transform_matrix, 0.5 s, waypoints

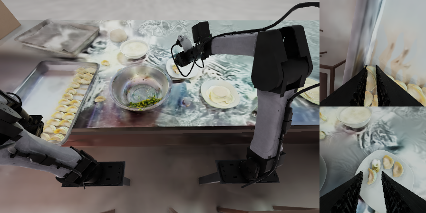R 533 -67 83, 55 44 -71, 62 -79 -1, 43. L 136 539 20, -6 27 -96, 99 17 -1, 20. Camera -59 51 541, 54 -2 -84, -2 -100 1
right matrix: 0.566 0.616 0.548 0.533 0.435 -0.787 0.437 -0.067 0.701 -0.009 -0.713 0.083; gripper: 0.043
left matrix: -0.159 0.985 -0.061 0.136 0.947 0.169 0.271 0.539 0.278 -0.015 -0.961 0.020; gripper: 0.020

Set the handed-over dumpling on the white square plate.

right matrix: 0.492 0.664 0.563 0.485 0.421 -0.748 0.513 -0.029 0.762 -0.016 -0.648 0.157
left matrix: -0.155 0.987 -0.042 0.138 0.952 0.160 0.261 0.538 0.265 0.001 -0.964 0.062; gripper: 0.018
